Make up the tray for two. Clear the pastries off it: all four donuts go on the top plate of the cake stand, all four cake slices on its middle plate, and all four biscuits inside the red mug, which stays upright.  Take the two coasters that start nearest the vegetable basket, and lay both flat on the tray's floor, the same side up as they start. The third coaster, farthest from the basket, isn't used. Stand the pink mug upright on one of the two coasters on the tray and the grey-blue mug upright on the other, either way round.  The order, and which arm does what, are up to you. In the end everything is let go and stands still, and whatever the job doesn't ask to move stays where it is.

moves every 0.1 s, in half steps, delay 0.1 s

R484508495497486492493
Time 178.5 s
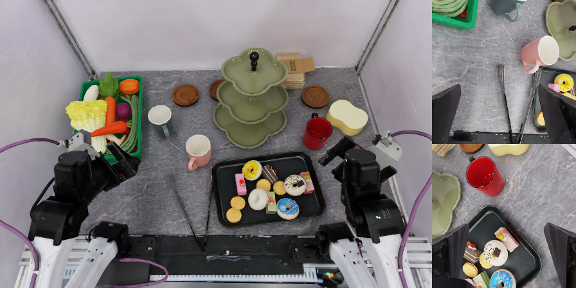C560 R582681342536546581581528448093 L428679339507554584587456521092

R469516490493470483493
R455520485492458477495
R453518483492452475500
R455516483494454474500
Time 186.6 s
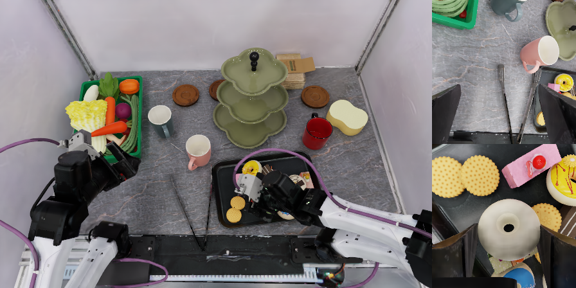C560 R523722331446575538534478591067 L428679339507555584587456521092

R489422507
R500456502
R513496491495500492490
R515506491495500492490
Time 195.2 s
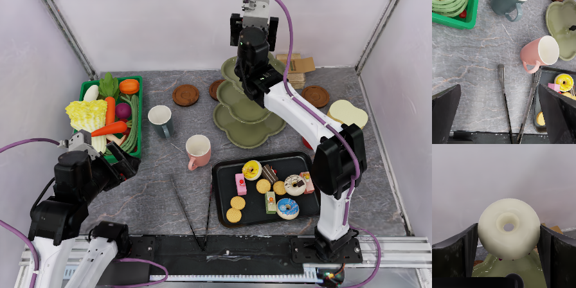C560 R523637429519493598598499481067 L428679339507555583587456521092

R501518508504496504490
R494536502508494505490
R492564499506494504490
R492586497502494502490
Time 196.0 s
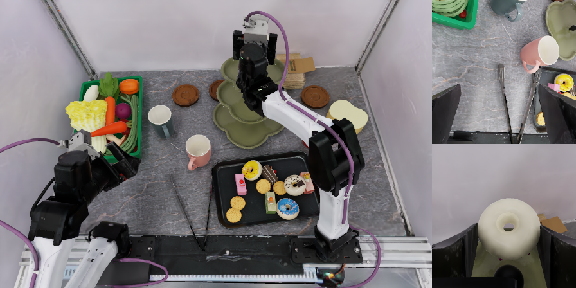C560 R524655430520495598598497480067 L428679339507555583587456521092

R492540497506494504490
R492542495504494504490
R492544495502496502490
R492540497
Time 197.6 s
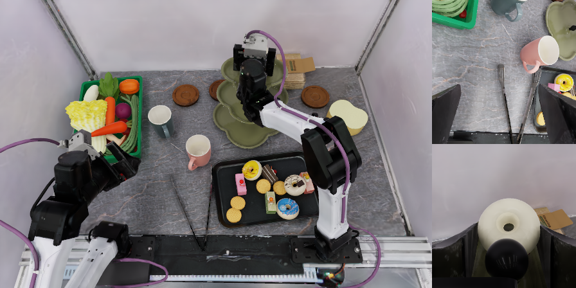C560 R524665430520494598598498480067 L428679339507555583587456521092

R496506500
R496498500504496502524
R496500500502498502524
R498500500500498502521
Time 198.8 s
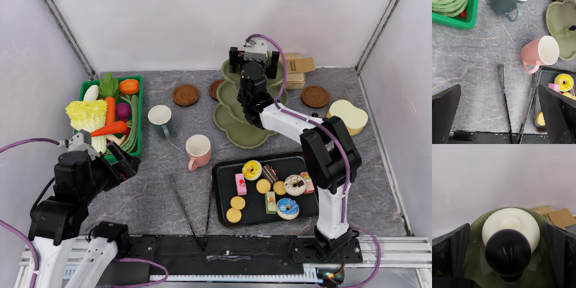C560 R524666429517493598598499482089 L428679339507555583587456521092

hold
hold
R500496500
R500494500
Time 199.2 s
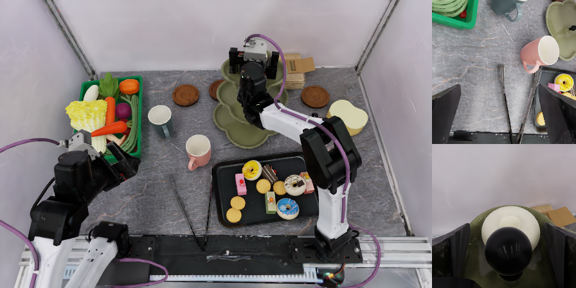C560 R524667429517494598598499482089 L428679339507555583587456521092

R500494500
R500494500
R500494500
R502494500
R502494500
R500480494496502496500
R499466488490502493500
R499430486490502493500
R503394482494502496500
R508368474498506500500
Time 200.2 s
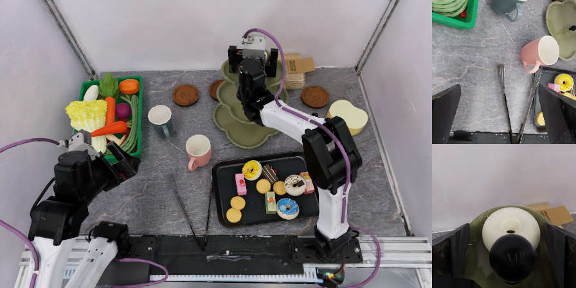C560 R523662430517498599598495483089 L428679339507555583587456521092

R512366467498510504500
R514412439491520507500
R514464415483528511500
R514504411477530510500
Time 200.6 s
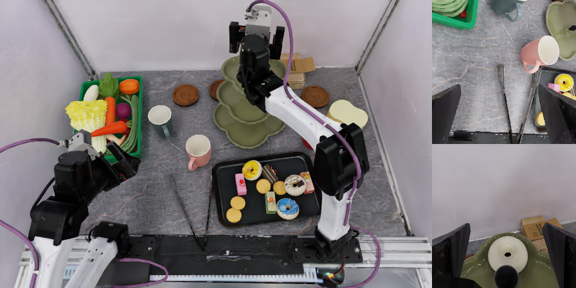C560 R524644426521497598598499479089 L428679339507555583587456521092

R514522407477530512500
R518528407481530515500
R523526401483532517500
R523532395483530515500
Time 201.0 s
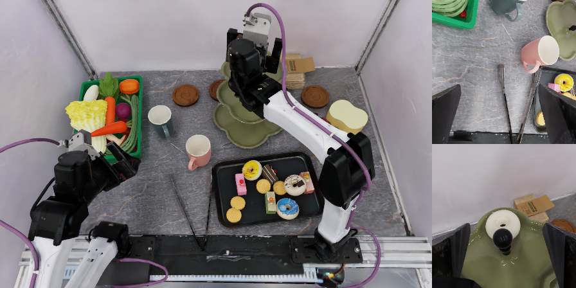C560 R523646412532509594594504468089 L428679339507555583587456521092

R527544394481530513500
R530548406481526509500
R538556408480528507500
R542558409477528508500
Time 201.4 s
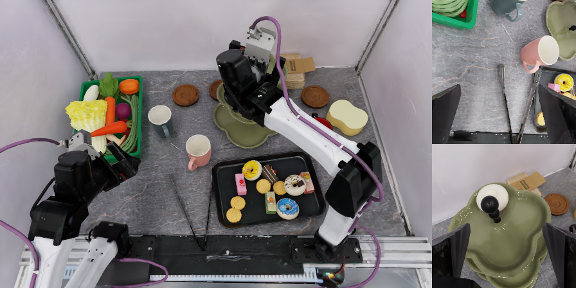C560 R524651399539520590591509459089 L428679339507555583587456521092

R542552411479528509500
R544548409479528509500
R548556409480530507500
R550564407476530504500
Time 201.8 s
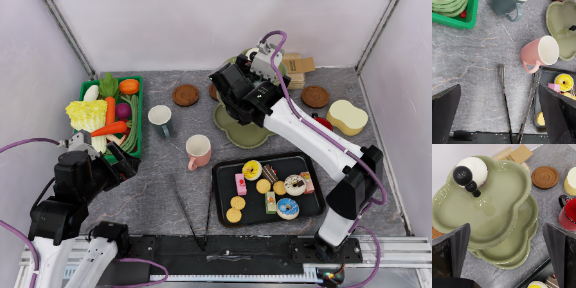C560 R527657387545533583585513449089 L428679339507555583587456521092

R541556429480524499500
R539558428480524499500
R537560426480524503500
R537562420478526507500
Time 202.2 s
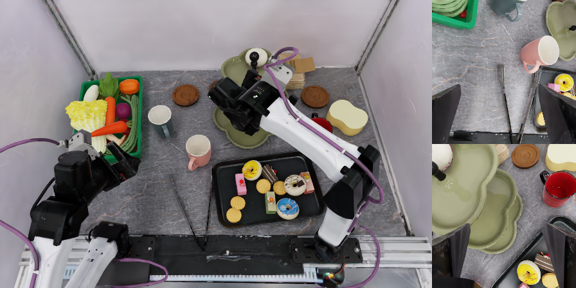C560 R532664377552542574577513438089 L428679339507555583587456521092

R536572418475528508500
R538582416473528508500
R535578426476524506500
R537576428478520505500
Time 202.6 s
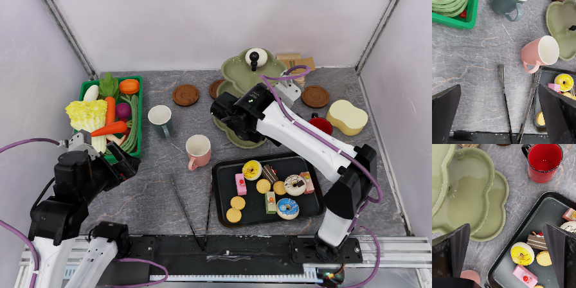C560 R535674368556555562567513427089 L428679339507555583587456521092

R541568431482516507500
R541560433486512505500
R542562437486512505500
R542564445486512505500
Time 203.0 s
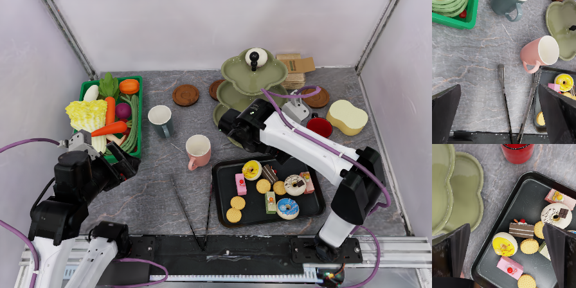C560 R540684359557563553561511421089 L428679339507555583587456521092

R544572447484510503500
R552572449482512501500
R558570450482514501500
R561566454484514499500
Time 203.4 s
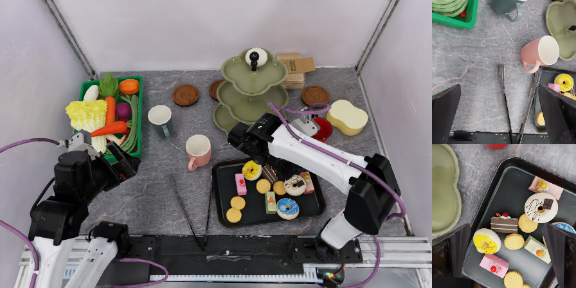C560 R544693352557568546557508418089 L428679339507555583587456521092

R548550465486510497500
R540546471490506495500
R536542474492504493500
R540544473491504491500
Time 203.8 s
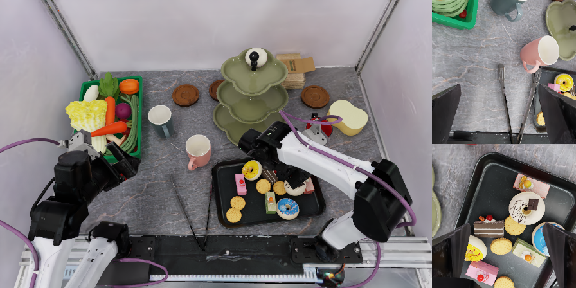C560 R550701347557572539552505414089 L428679339507555583587456521092

R538534476491502491500
R529528484495502492500
R527528488495500490500
R525528488495498488500
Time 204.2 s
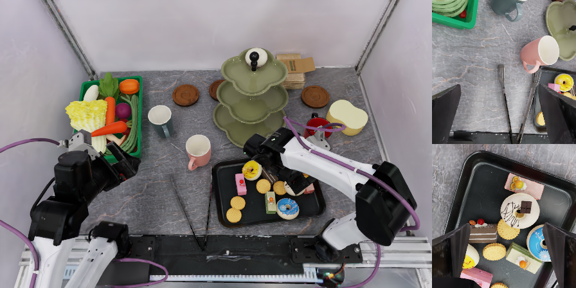C560 R552706346557573537550505413089 L428679339507555583587456521092

R525526490493498487500
R525526490493498487500
R527524490493498487500
R527526486491498485500
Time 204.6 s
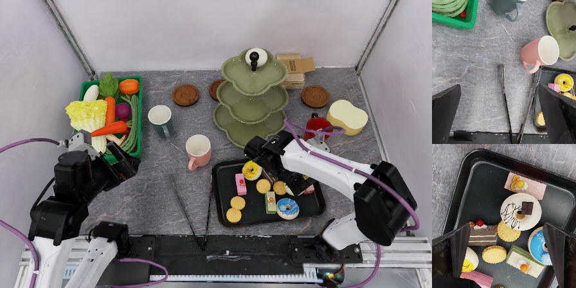C560 R553708346557573537549506413089 L428679339507555583587456521092

R527520486491496485500
R525514486491496485500
R525512486491496485500
R525510486491496485500
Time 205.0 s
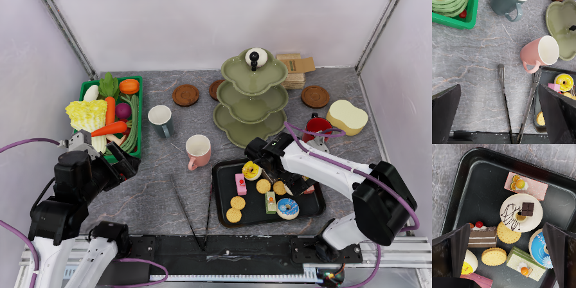C560 R553710346556573538549507413089 L428679339507555583587456521092

R527510486491496485500
R527510484489496485500
R525506488491498485500
R517502491495498488500
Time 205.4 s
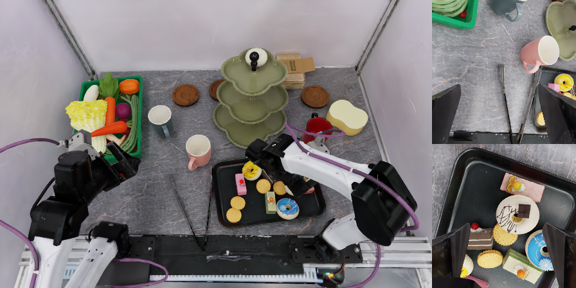C560 R554711345558573536550504413089 L428679339507555583587456521092

R512500495497498490500
R512498497499498492500
R508496499
R506496500
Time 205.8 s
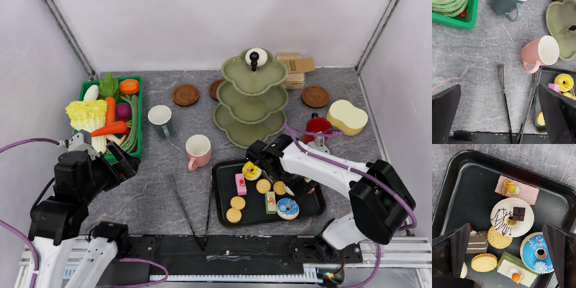C560 R556711344560572535550500413089 L428679339507555583587456521092

R502496500
hold
hold
hold
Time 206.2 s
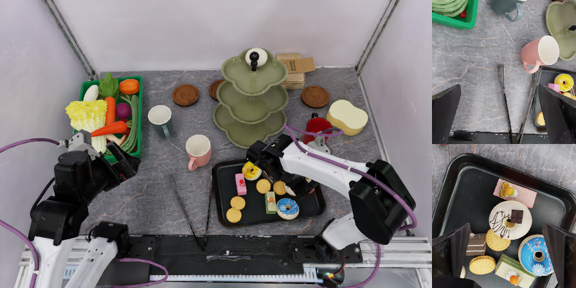C560 R556711344561571535550500414089 L428679339507555583587456521092

hold
R498522502
R496544504504502504500
R498562502
R493564508504500506500
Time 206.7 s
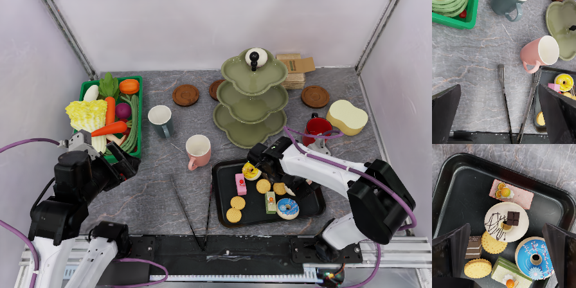C560 R558715342562570534550497414089 L428679339507555583587456521092

R487552511506500506500
R485542515507500509500
R487536515506500506500
R489532513506500506500
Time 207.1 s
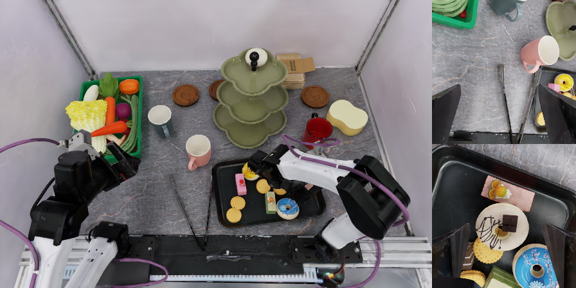C560 R558722342562571534550497414089 L428679339507555583587456521092

R491528513504500506500
R491524513504500504500
R493524514504500504500
R491524511
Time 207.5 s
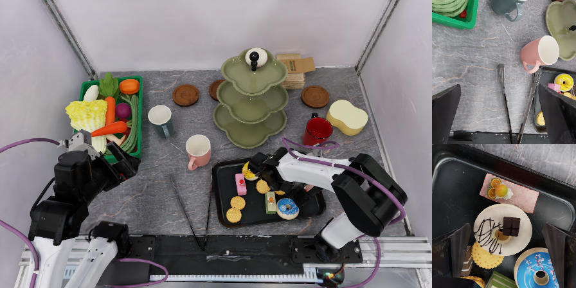C560 R558725342562571534550498414089 L428679339507555583587456521092

R493522512
R493516512
R491510511504500504500
R493508510
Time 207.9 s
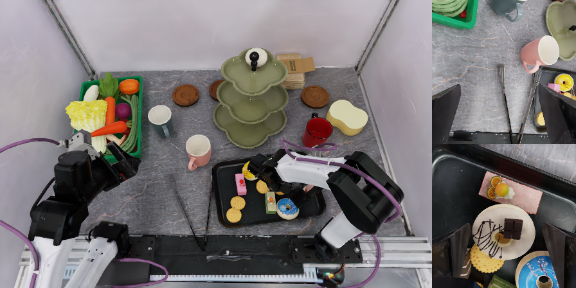C560 R558727342562571535551498414089 L428679339507555583587456521092

R493506510
R493506508
R493506508
R496504506
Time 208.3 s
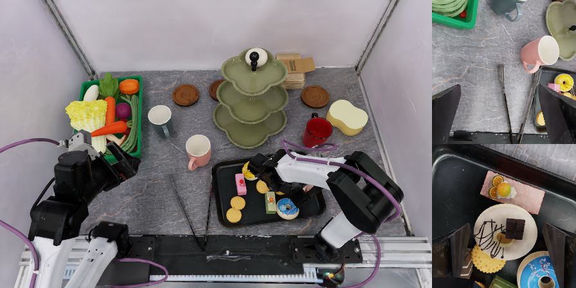C560 R558728343561571535551499414089 L428679339507555583587456521092

R498502506
R498502504
hold
hold
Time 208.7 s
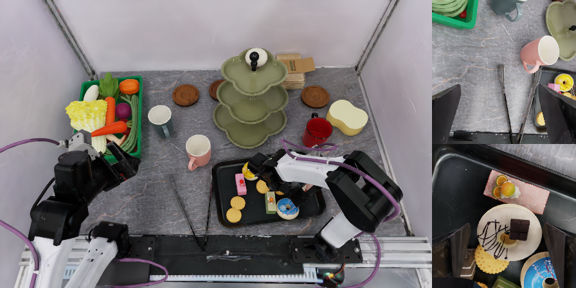C560 R557728344560571536550500414089 L428679339507555583587456521092

hold
hold
R500500498500500500462
R500498498500500500462
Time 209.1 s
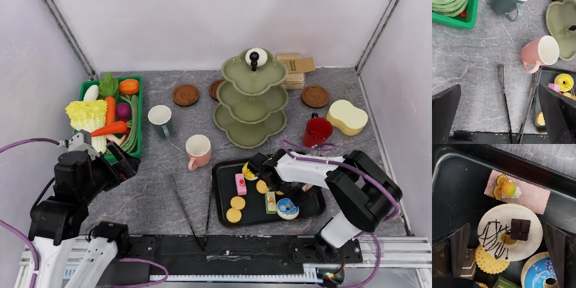C560 R557728344560571536551500414080 L428679339507555583587456521092

R500500498500500500473
R500500498500500500488
R500500498500502500488
R500498498500502500488
R500484500506502504490
R498470502509500509490
R504448496506502506490
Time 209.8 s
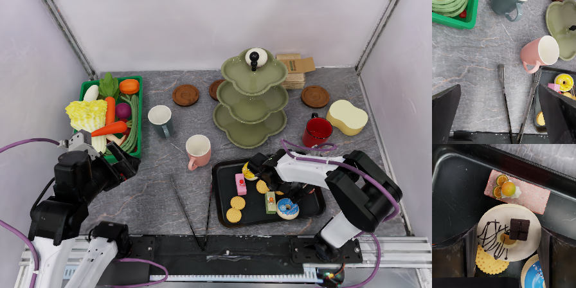C560 R557728344560571536550502414065 L428679339507555583587456521092

R513432489500502500490
R506422494494502496490
R492412505492500493490
R489430509
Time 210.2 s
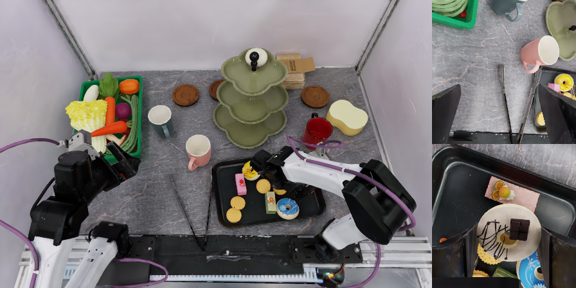C560 R558720343559572537551502414065 L428679339507555583587456521092

R496456502
R507482492494502496490
R504488496
R500490500
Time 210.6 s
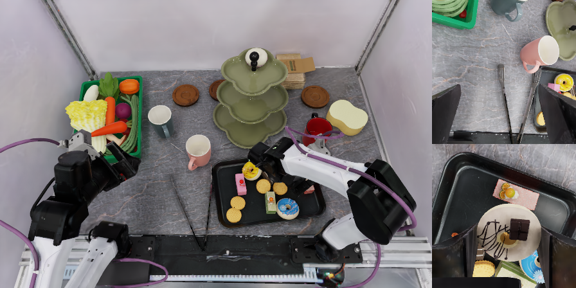C560 R557714344561571536551500414065 L428679339507555583587456521092

R496490504
R494490504
R494492504
R496498502
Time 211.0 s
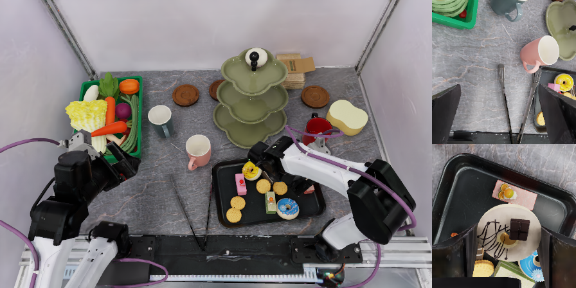C560 R557713344561571535551499414065 L428679339507555583587456521092

hold
hold
hold
R492466528498482498490
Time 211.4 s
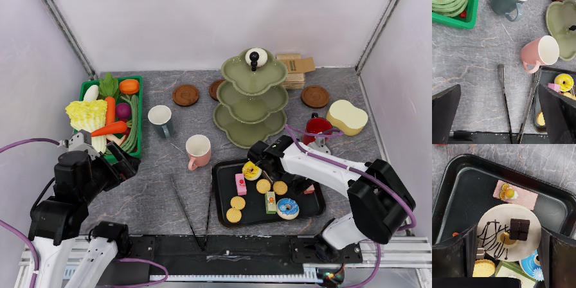C560 R557713344561571535550500413065 L428679339507555583587456521092

R488432555496466494490
R479402581498450494490
R480388589501440492490
R480386587505434490490
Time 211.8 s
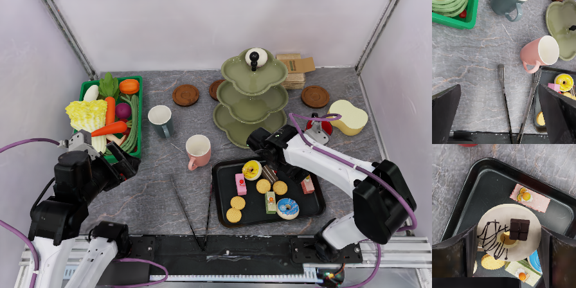C560 R554702353554572543562499422065 L428679339507555583587456521092

R478386589507432492490
R474386592509430493490
R469386596508430495490
R461390600510428499490
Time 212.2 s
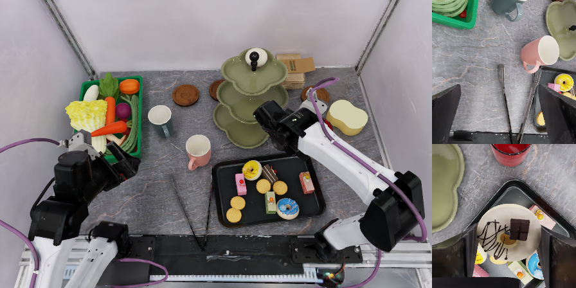C560 R552686365542570558582498442065 L428679339507555583587456521092

R455394601512428501490
R453404601514428503490
R449414603514430503490
R449424601514430503490
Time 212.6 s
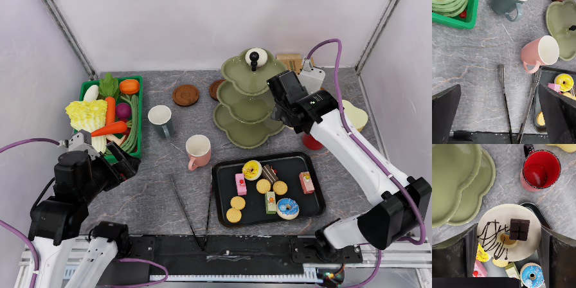C560 R549672378525569568594499467065 L428679339507555583587456521092

R447428599516430503490
R449432597518432505490
R452432595518436505490
R453434599520438507490
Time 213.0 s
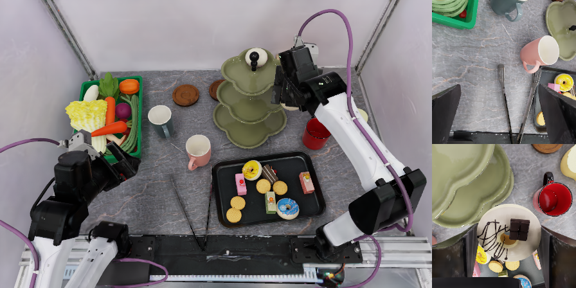C560 R546666389506569572600500492065 L428679339507555583587456521092

R455434599522440507490
R457438595522442505490
R460438588522448505490
R463440576522454505490
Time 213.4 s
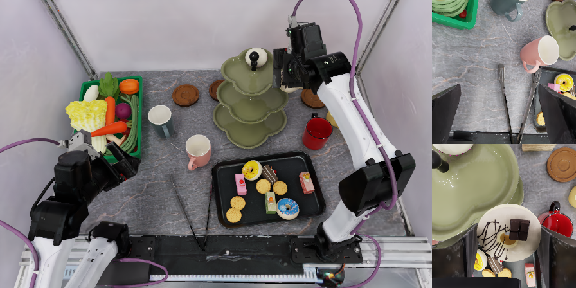C560 R544661403490567573599501512065 L428679339507555583587456521092

R467454550520464505490
R472460536516468505490
R474462532516470505490
R475458538516472505490
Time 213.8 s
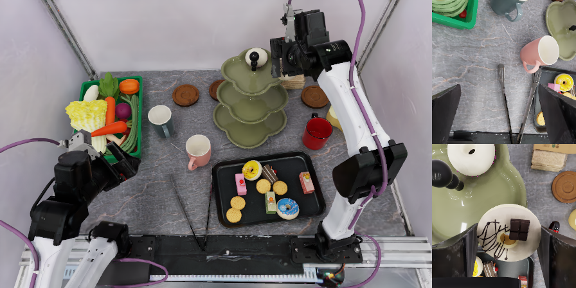C560 R542658408481566573597502524065 L428679339507555583587456521092

R479464537516474505490
R480466533516476505490
R480468529516478505490
R478464531516478505490
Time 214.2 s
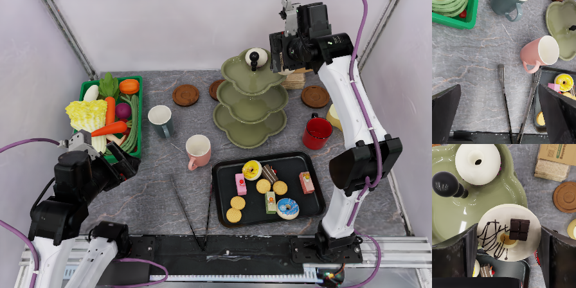C560 R541657411476565572595502530065 L428679339507555583587456521092

R478462533516478505490
R480464527516480505490
R485470519514484505490
R485474513514486505490
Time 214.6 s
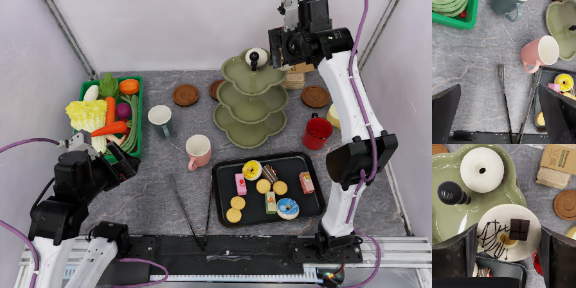C560 R540656414473564571594502534065 L428679339507555583587456521092

R485472513514488505490
R485470515516488505490
R485470515516490505490
R487470517516490505490
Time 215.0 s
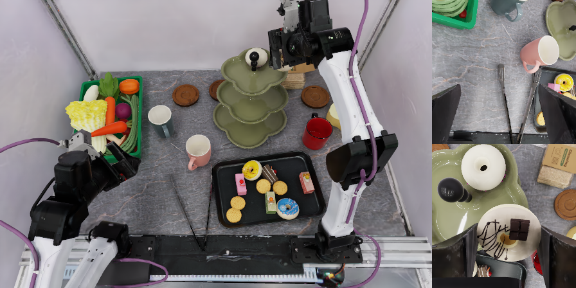C560 R540656413471565571593502536065 L428679339507555583587456521092

R491472517514494503490
R493474514512496503490
R497480510510500503490
R500492506
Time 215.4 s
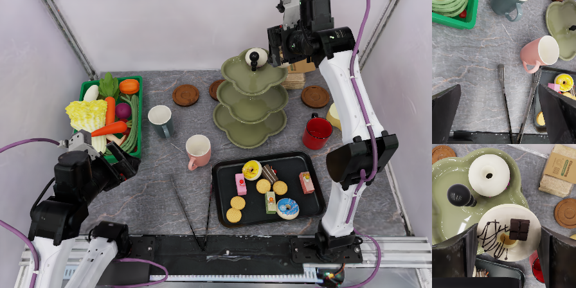C560 R538652415468560573592502539065 L428679339507555583587456521092

hold
R502506498
R502508494
R502510494
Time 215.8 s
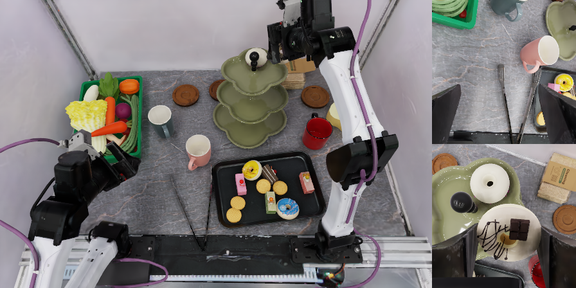C560 R538651416467558575592501539065 L428679339507555583587456521092

R502508494
R502504494
R502500494
R502498494
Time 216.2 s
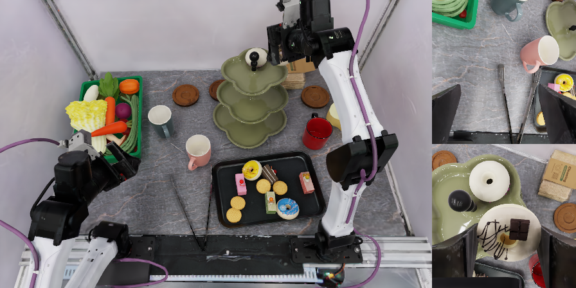C560 R538653416467559574592502539065 L428679339507555583587456521092

R502498496
R502494496
R502492496
R490512493
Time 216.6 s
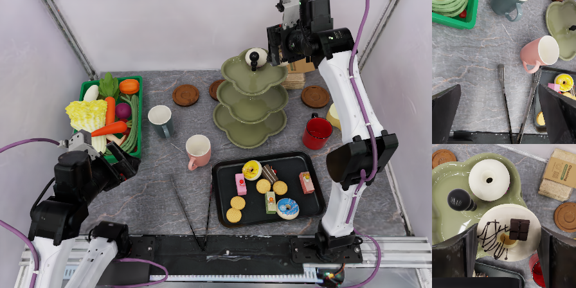C560 R538653416467559574592502539065 L428679339507555583587456521092

R480530493
R478536495502500500490
R478532505
R473524512508500501490
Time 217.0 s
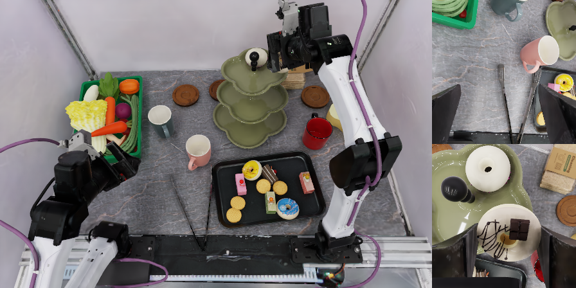C560 R538659413469562572592502538065 L428679339507555583587456521092

R475520512508500503490
R477514512508500503490
R479512511506498502490
R483510511506498500490
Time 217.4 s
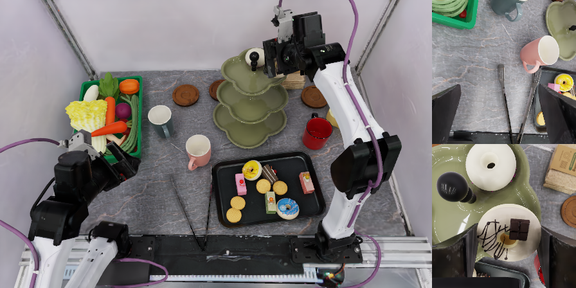C560 R537663413469561573592502538065 L428679339507555583587456521092

R483510509506498500490
R485514507
R486510505
R485504507
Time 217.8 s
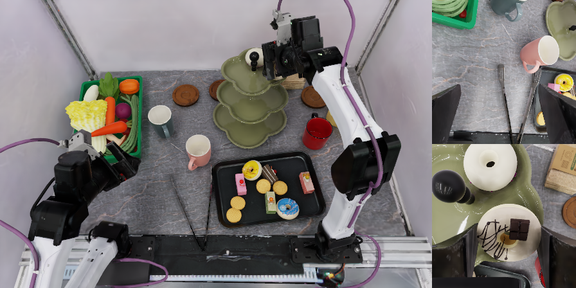C560 R536666414469561573592502538065 L428679339507555583587456521092

R485498507
R488498505
R488500505
R488500503
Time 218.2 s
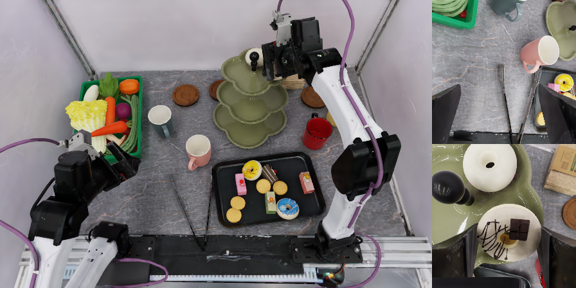C560 R536666414469560573592502538065 L429679339507555583587456521092

R488500503
R492500503
R498500502500500500526
R500502502500500500526
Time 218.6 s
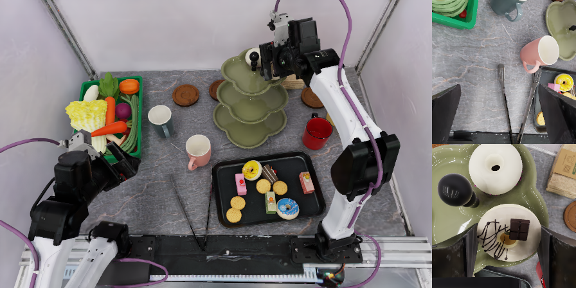C560 R534665414468559574592501539067 L429679339507555583587456521092

R502502502500500500522
hold
R502504500
R502504500
